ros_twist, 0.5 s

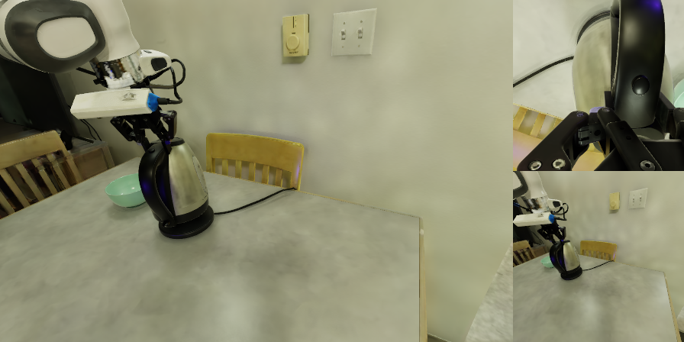R 641 10 254, 25 12 -96, -43 90 0, 44. Camera 279 -473 460, 76 46 -45, 48 -87 -8

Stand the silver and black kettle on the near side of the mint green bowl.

twist: {linear: {x: 0.001, y: 0.001, z: 0.000}, angular: {x: 0.00, y: 0.01, z: 0.00}}
gripper: {position: 0.004}
